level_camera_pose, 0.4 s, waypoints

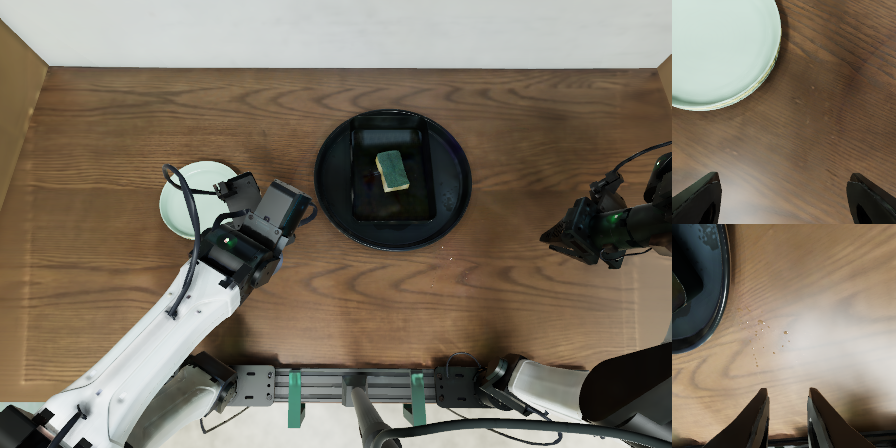R 368 605 177, -30 94 13, 80 33 -50, 19. L -143 625 215, -24 82 53, 91 0 41, 60. Camera 787, 0 95 32, 100 0 0
R592651294470594513580533450019 L464656304476582553591500541060

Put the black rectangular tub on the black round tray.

R592651294470595514580532450020 L454652297464572560586501551060
